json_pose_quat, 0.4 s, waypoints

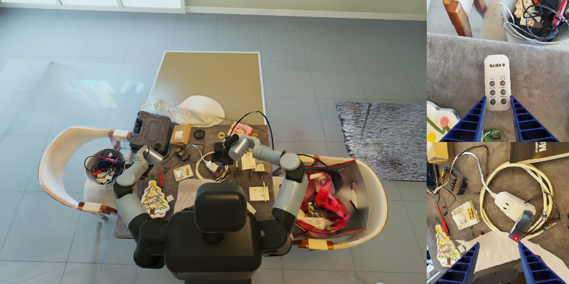R 441 -26 162, 18 39 -90, -11 -90 -42, 57. L 420 449 45, -6 50 -86, 99 11 -1, 37. Camera -90 -9 1401, 47 0 -88, -2 -100 -1
{"right": {"position": [0.441, -0.026, 0.162], "rotation": [0.209, -0.972, 0.073, -0.079], "gripper": 0.057}, "left": {"position": [0.420, 0.449, 0.045], "rotation": [0.197, -0.644, -0.719, -0.173], "gripper": 0.037}}

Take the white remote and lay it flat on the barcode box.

{"right": {"position": [0.448, -0.006, 0.190], "rotation": [0.172, -0.951, 0.253, 0.050], "gripper": 0.056}, "left": {"position": [0.422, 0.448, 0.075], "rotation": [0.195, -0.642, -0.721, -0.173], "gripper": 0.000}}
